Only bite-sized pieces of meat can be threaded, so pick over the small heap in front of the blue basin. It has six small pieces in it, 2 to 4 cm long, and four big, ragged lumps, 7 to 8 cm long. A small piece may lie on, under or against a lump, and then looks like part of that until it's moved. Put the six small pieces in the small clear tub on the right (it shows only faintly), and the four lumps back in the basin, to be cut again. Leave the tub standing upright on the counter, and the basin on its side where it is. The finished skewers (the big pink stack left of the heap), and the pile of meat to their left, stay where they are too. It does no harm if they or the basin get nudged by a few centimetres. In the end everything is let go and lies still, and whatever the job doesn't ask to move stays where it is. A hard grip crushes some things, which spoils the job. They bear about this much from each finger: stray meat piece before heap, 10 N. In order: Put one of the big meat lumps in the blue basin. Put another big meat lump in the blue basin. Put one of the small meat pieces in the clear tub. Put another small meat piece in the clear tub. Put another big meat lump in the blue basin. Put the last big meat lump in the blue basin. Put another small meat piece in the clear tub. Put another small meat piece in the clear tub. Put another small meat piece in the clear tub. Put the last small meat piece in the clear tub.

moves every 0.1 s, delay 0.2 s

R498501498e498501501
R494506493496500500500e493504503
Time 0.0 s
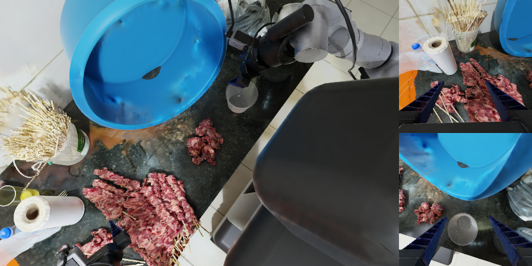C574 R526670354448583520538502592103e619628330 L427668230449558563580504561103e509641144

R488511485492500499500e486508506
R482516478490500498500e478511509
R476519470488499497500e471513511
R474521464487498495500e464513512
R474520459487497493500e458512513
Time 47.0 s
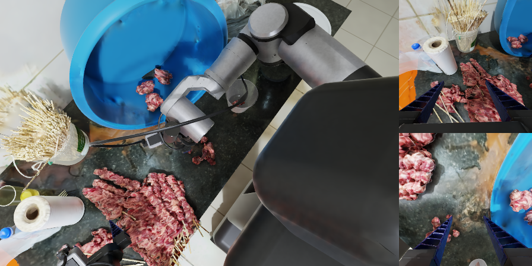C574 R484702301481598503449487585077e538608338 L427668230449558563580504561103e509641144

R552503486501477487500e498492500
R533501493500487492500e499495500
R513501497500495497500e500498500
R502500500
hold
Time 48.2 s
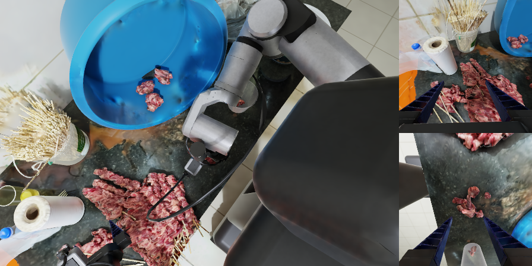C574 R506705294500600500415500553077e537605338 L427668230449558563580504561103e509641144

R500511500499485500500
R500511500499485500500
R500512500500492500500
R501514499
R501514499
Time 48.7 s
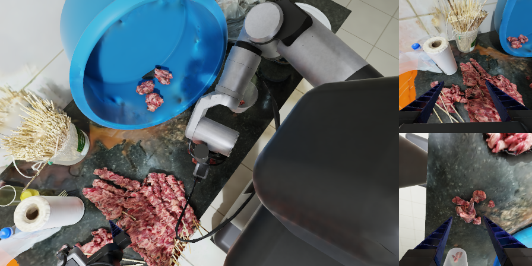C574 R506711294500600500405500531077e537607337 L427668230449558563580504561103e509641144

R500513499
R500510499e504514499
R500508499e505514500
R500505499499500500460
R499502499500500500460
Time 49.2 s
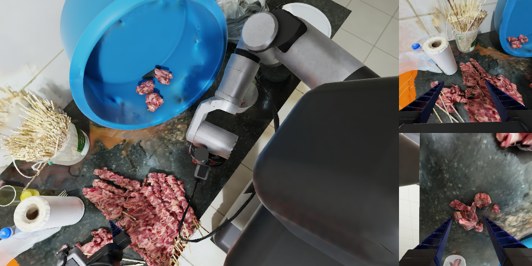C574 R506716294500600500405500531077e537611336 L427668230449558563580504561103e509641144

R499500499500500500460
R500500499500500500468
R500500500500500500476
R499500500500500500477
R499494500500500500477
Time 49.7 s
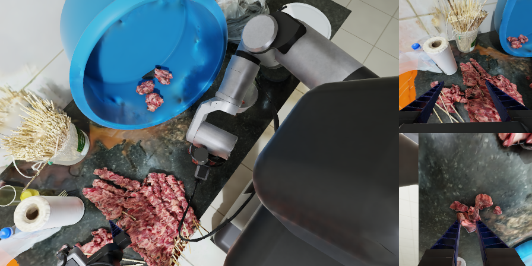C574 R506717294500600500405500531035e537612336 L427668230449558563580504561103e509641144

R500488500500500500477
R500485500
R500485500
R499485500
R499485500
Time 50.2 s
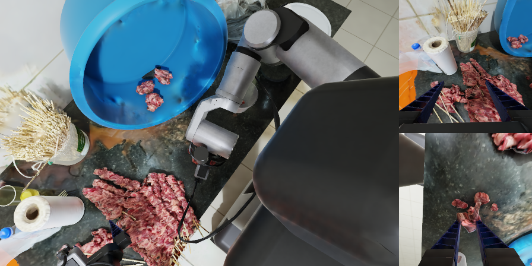C574 R506712294500600500405500531034e537610337 L427668230449558563580504561103e509641144

R500490500
R500496501
hold
hold
hold
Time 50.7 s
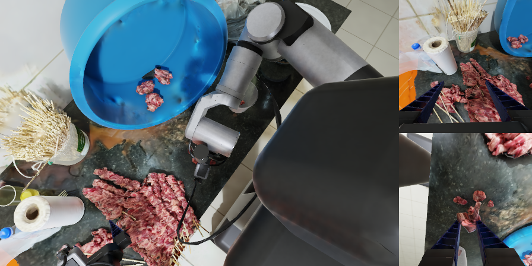C574 R506708294500600500405500531034e538608338 L427668230449558563580504561103e509641144

R495499501499503501490e502501501
R480496504498512505490e506505503
R462493512497524510490e511511505
R449490524496534513490e516515507
R444487539495542515490e520518508
R447485556495547515490e524519509
R459485571495551514490e526518508
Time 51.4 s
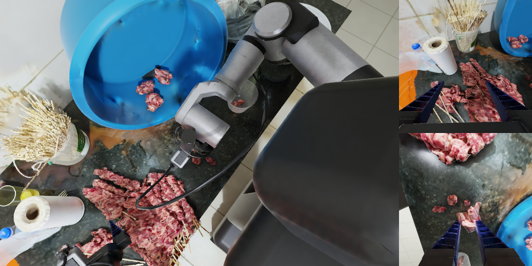C574 R486703303481598499431487572034e544612340 L427668230449558563580504561103e509641144

R473487582495551513490e527517508
R488490584496548511490e526515506
R501494578497542508490e523512504
R508497561498532506490e518509503
R508499538499519503490e512505502
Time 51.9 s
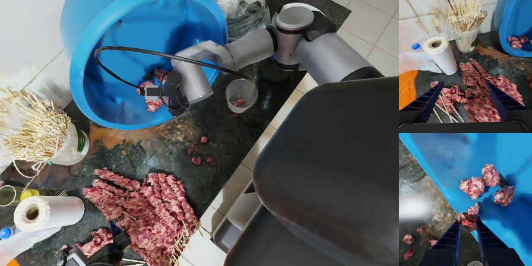C574 R473696343465592517514487598034e556620344 L427668230449558563580504561103e509641144

R504501514499507501490e505502501
R501501503
hold
hold
hold
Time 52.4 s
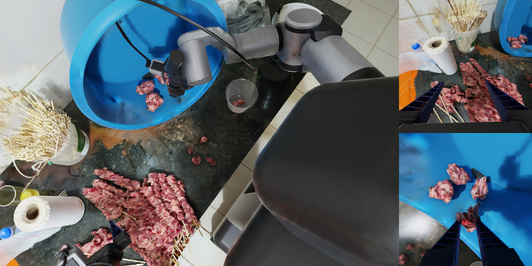C574 R475696352466591522531489594034e559622344 L427668230449558563580504561103e509641144

hold
R500505500
R500510500
R500512500
R499510499
R499509499
R499507499
R500506499
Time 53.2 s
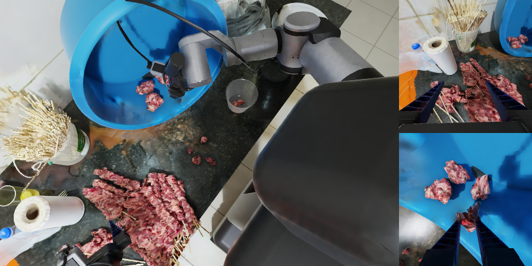C574 R475700353466591522531489594034e559623344 L427668230449558563580504561103e509641144

R499504499
R500503498500500500524
R499500499500500500524
R500494498500499500517
R500488498
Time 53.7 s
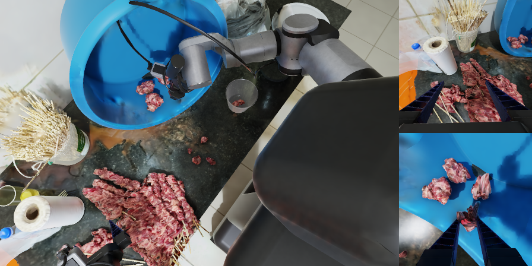C574 R475702353466591522532489594054e559624343 L427668230449558563580504561103e509641144

R500484499
R500485499
R500491499
R500497500
hold
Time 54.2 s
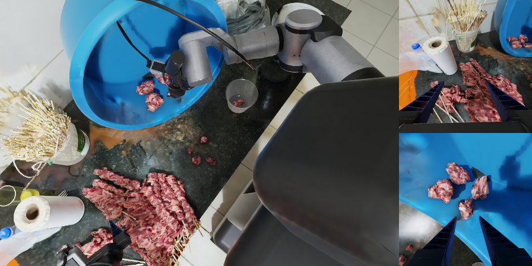C574 R475696352466591522531489594056e560622344 L427668230449558563580504561103e509641144

hold
R500500497e499500500
R500502488498502499500e497500499
R501504477496503499500e495501498
R502506464494504499500e494502497
R506508455492505498500e493502497
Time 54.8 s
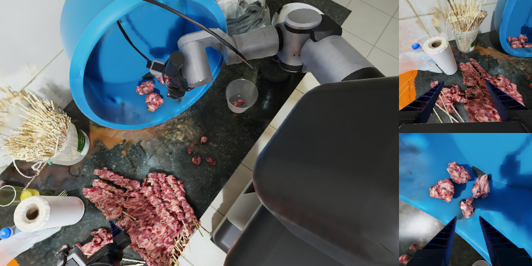C574 R476697348467592520534492594056e559622344 L427668230449558563580504561103e509641144

R509509448491505497500e491502496
R513510445491506496500e489502495
R517510443491507494500e488502494
R522509442492507493500e487502494
R526507444493508493500e488502494
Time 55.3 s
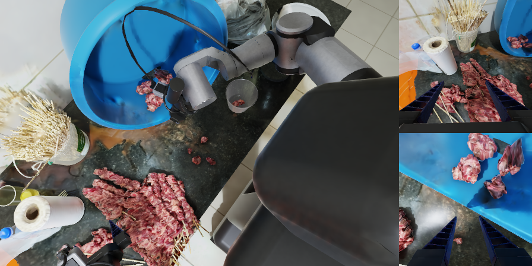C574 R482702322475596509547504588056e555623342 L427668230449558563580504561103e509641144

R530506447494507492500e489501494
R532505452495507491500e489501494
R533504458496507491500e490501494
R532503464498506492500e491501495
R530502471499504493500e492501495
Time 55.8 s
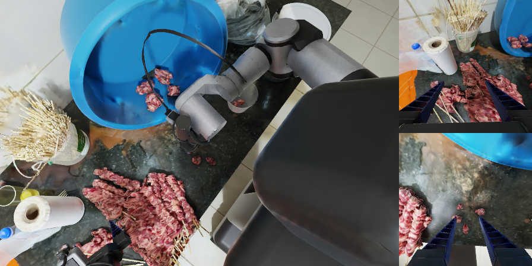C574 R497705296491600501563505578056e549623339 L427668230449558563580504561103e509641144

R525501477499503494500e494500496
R519500484500503496500e496500497
R511500491e497500498
R505500496e499500499
hold
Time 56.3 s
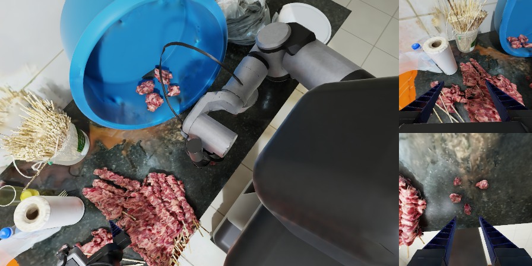C574 R509706286500600500568500573056e546624337 L427668230449558563580504561103e509641144

hold
hold
hold
R499506500500500499480
R499512500500500499480
R499515501499500500489
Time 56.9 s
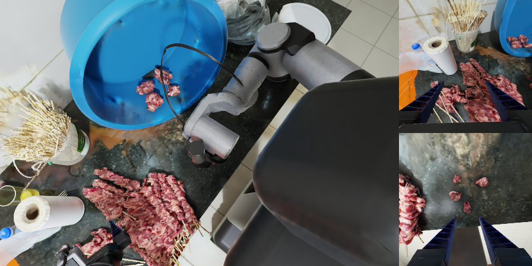C574 R509706286500600500568500573047e546624337 L427668230449558563580504561103e509641144

R500515500
R500512501
R500512499
R500513499
R501513499
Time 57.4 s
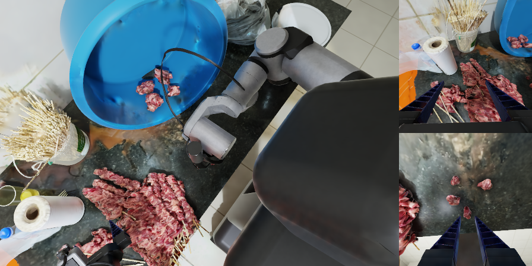C574 R508713286500600500568500573036e547627336 L427668230449558563580504561103e509641144

R500510500
R500508499
R500505499500500500464
R501502499500500500464
R500501499500500500479
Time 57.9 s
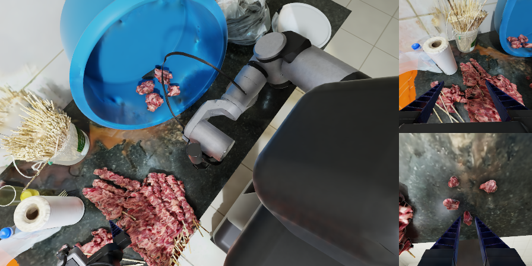C574 R508717286500600500568500573021e547629335 L427668230449558563580504561103e509641144

R500501499500500500489
R500501499500500500489
R500501500500500500489
R500494500
R500488499
R499485501
R499485501
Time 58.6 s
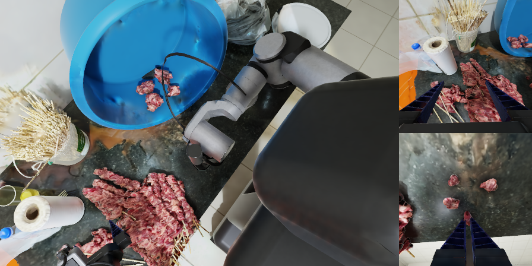C574 R508715286500600500568500573012e547628335 L427668230449558563580504561103e509641144

R499484501
R499484501
R499490502
R499496501
hold
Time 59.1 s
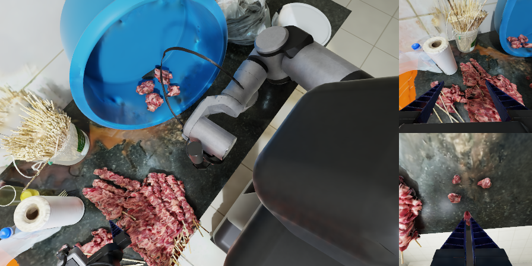C574 R508709286500600500568500573012e546625336 L427668230449558563580504561103e509641144

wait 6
R500499502e501499501
R501498507500498499490e504498503
R502497513500496499490e508496507
R503496519499495500490e512494510
R506494524499493499490e516493513
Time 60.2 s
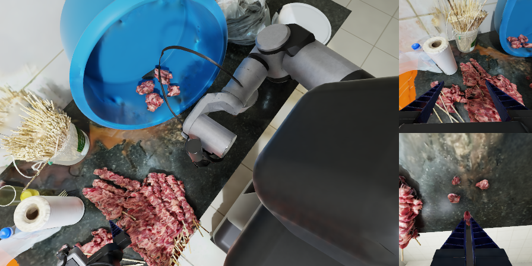C574 R509707289500600500566500576012e548624338 L427668230449558563580504561103e509641144

R507492528499492499490e519491513
R508490532499491500490e522489515
R509488535499490500490e525487515
R510486536499489500490e526486514
R512485537499488500490e527484514
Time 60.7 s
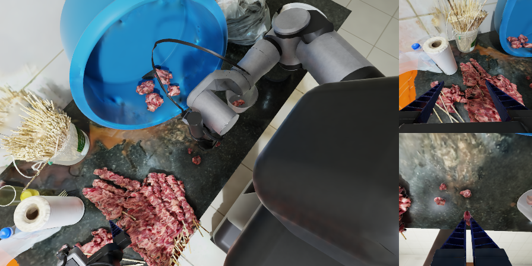C574 R513703304502600498552501586012e558618345 L427668230449558563580504561103e509641144

R514483538499487501490e529482513
R515482538500487501490e530482511
R516481536500487501490e529481509
R517480534500487501490e528480507
R516480532500487501490e527481505
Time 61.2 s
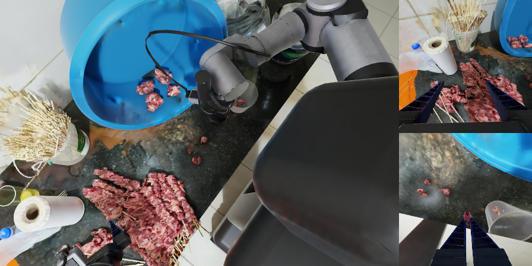C574 R520693324501600498528502596012e572609351 L427668230449558563580504561103e509641144

R516481529500487501490e525482503
R516482526501488501490e523482502
R514483523501490501490e520484500
R512485518501491500490e516486499
R510488514501493500490e513488499
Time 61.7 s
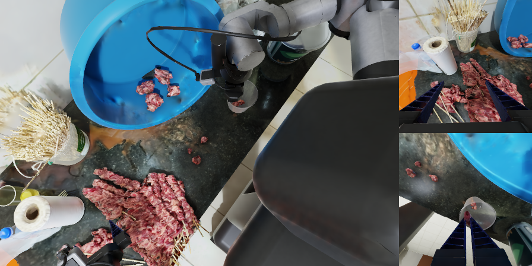C574 R528683339500600499505501600011e585600353 L427668230449558563580504561103e509641144

R507491510501494500490e510491499
R504494506500497501490e506495499
R502498502e503499500
hold
hold
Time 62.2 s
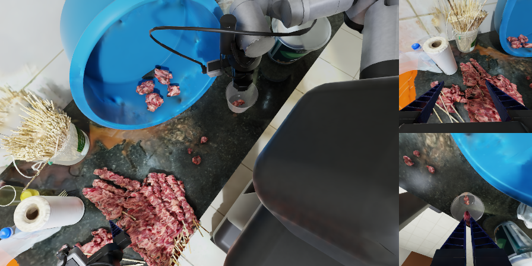C574 R532679344500600500497500600011e589596352 L427668230449558563580504561103e509641144

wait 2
R498519501e496511500
R497561503e492532499
R506594499e490548496
R514581494e495541494
R511537495e498519496
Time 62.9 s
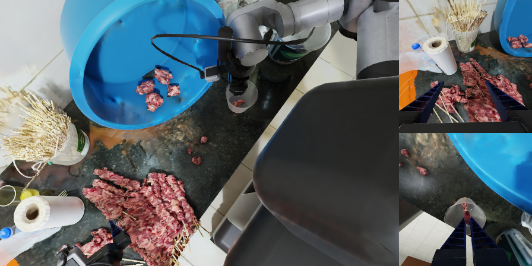C574 R530700345498600500496500600011e588603352 L427668230449558563580504561103e509641144

R502508499
hold
hold
hold
R499499500501500500514
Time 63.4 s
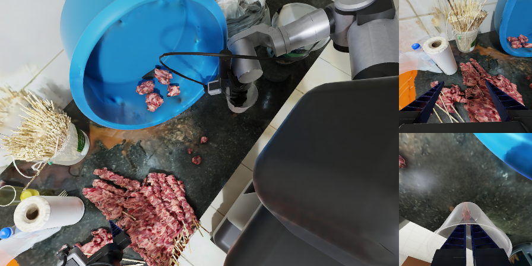C574 R533710344500600499497501600011e587611351 L427668230449558563580504561103e509641144

R500499500501500500508
R501499499500499499505
hold
hold
hold
hold
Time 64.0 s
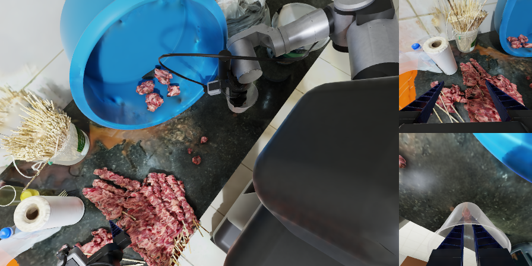C574 R533709344500600500496500600019e587610351 L427668230449558563580504561103e509641144

R498483501500501500500e502490502
R496445502e507470505
R497416503e512455505
R498429501e512462502
R500468500e506482500
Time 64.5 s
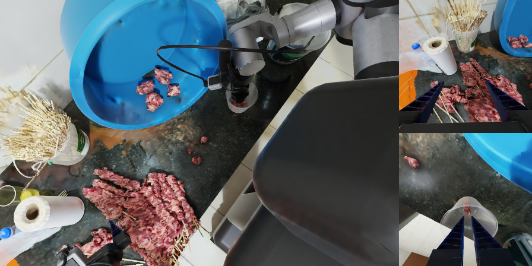C574 R533690344501600499498501600019e588604352 L427668230449558563580504561103e509641144

R500493500
R501500501
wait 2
R497502498e498502500
R489507491498500501500e490507501
R479513481497499501500e479515502
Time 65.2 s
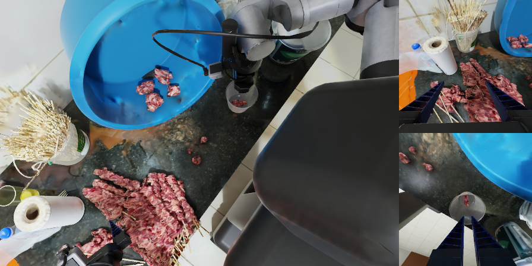C574 R533683344500600500497500600019e588598352 L427668230449558563580504561103e509641144

R470518472497499501500e468521501
R464521463496498500500e459524498
R461523456496497500500e451525494
R460523450498496500500e446524488
R461522445499495499500e443522482
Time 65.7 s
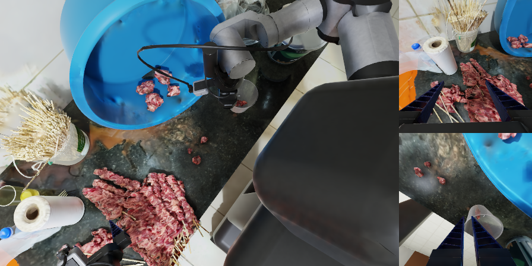C574 R517692327499600493495507600019e572607350 L427668230449558563580504561103e509641144

R464520443500494499500e442519477
R469518445502494499500e445514472
R475516448504494500500e451511470
R480513454504494501500e458507470
R485510462504494501500e467504473
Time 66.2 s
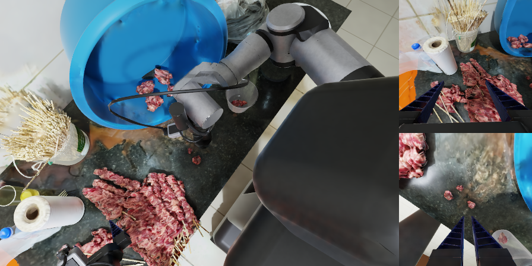C574 R500702298501600495486505599019e546616340 L427668230449558563580504561103e509641144

R489507473504495501500e475503478
R494504484502497500500e486501486
R498501496e495500495
hold
hold
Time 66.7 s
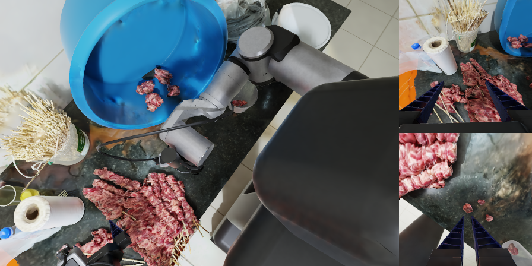C574 R495705286500600500479501598019e534618330 L427668230449558563580504561103e509641144

hold
hold
R500506500500503500526
R500512500500506500526
R500515499500506500514
R500514500500505500500
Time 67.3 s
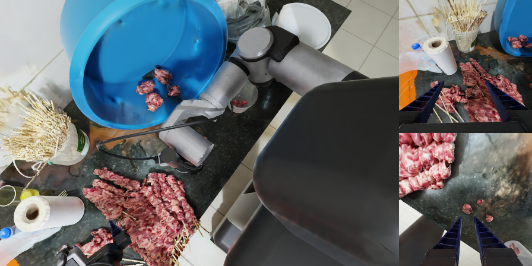C574 R495708286500600500483500599044e534619330 L427668230449558563580504561103e509641144

R501514500
R501515499
R500514498
R500511499
R500509499
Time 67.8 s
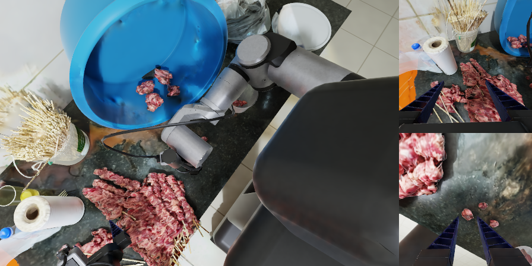C574 R495714286500600500488500599045e534623328 L427668230449558563580504561103e509641144

R500508499
R500505499500500500460
R500502499500500500460
R500501499500500500475
R500501499500500500490
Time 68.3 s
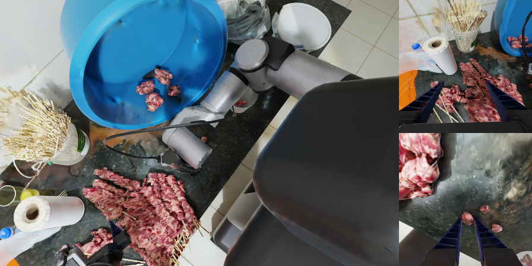C574 R495717286501600500488500599016e534624327 L427668230449558563580504561103e509641144

R500501499500500501490
R500501499500500501490
R501494499
R500488501
R499484501
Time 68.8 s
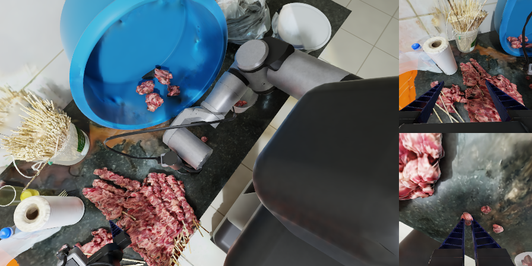C574 R495717286500600500488500599016e534624328 L427668230449558563580504561103e509641144

R499484501
R499485500
R499485501
R499489501
R499495501
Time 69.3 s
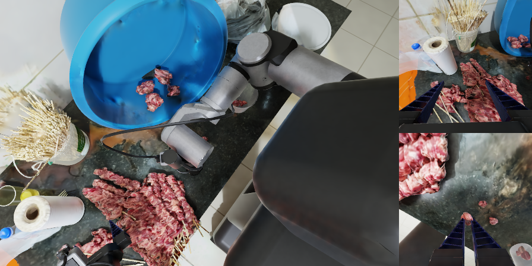C574 R495710286500600500488500599016e534621329 L427668230449558563580504561103e509641144

hold
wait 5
R501498503499500499490e503500503
R504494512497502499490e513501512
R510490525494505499490e528502523
R517485538493506499490e542501531
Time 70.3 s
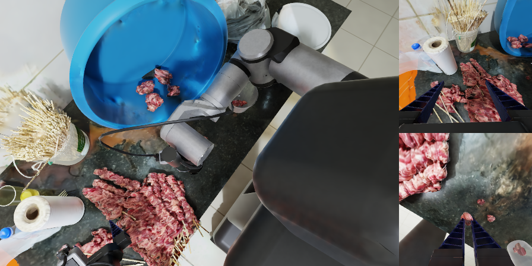C574 R496707288500600498489502599016e539620333 L427668230449558563580504561103e509641144

R524480550493506500490e554498533
R531476559494506501490e564494532
R539473566498506502490e569488528
R545470567501504502490e569481521
R549469563504501501490e565476514
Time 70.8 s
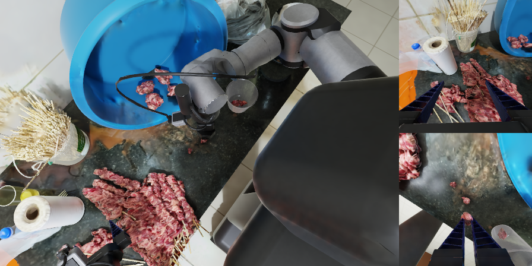C574 R510696317499599489499511599016e564616346 L427668230449558563580504561103e509641144

R549469556506500500490e557473507
R544471544506498499490e546473502
R535476531505498498490e533477499
R521486517503498498490e518486499
R508495506e507495499
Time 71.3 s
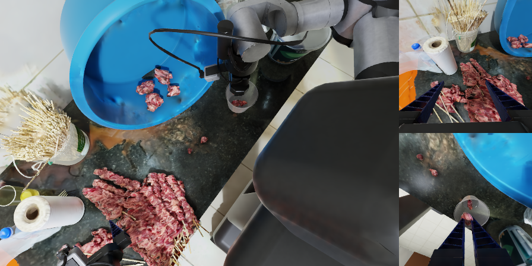C574 R533680344500600499497501600016e590605352 L427668230449558563580504561103e509641144

R502500500
hold
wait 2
R498518500500501501490e499509499
R496558502e496530496
R502590497e494547491
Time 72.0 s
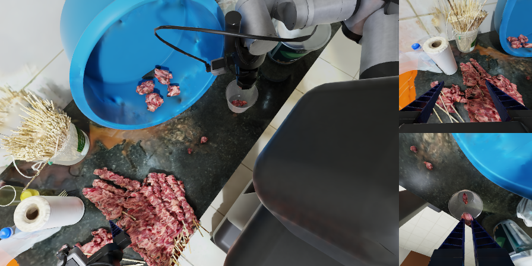C574 R534681346499600501497499600016e593605351 L427668230449558563580504561103e509641144

R509578492498500498490e496540490
R508536494e498519494
R501508499
hold
hold
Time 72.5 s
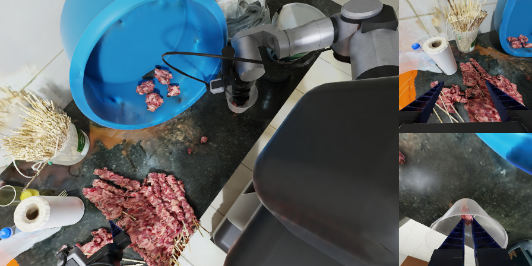C574 R535708345500600500497500600016e592618348 L427668230449558563580504561103e509641144

hold
hold
R500500500500500500514
R500499500500500500511
R500499500500500500507
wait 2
